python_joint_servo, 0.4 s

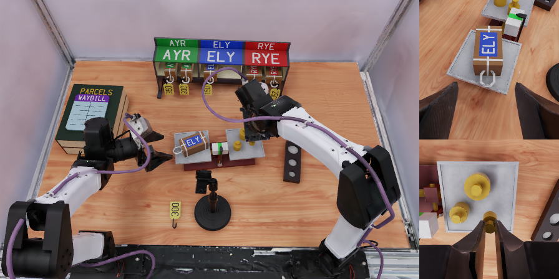R joints 35 99 80 -45 12 25, 335 -100 133, 48 6 -87, 13 -99 0, 12. L joints -3 72 28 15 59 24, 290 156 146, 42 -88 -23, -90 -43 1, 66. Camera -164 16 965, 50 1 -86, 2 -100 0
right.servo_j([0.610, 1.730, 1.394, -0.784, 0.212, 0.444])
right.gripper.move(0.012)
left.servo_j([-0.045, 1.250, 0.489, 0.270, 1.038, 0.419])
left.gripper.move(0.066)

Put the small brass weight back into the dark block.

right.servo_j([0.528, 1.559, 1.301, -0.846, 0.173, 0.355])
right.gripper.move(0.000)
left.servo_j([-0.045, 1.250, 0.489, 0.267, 1.037, 0.419])
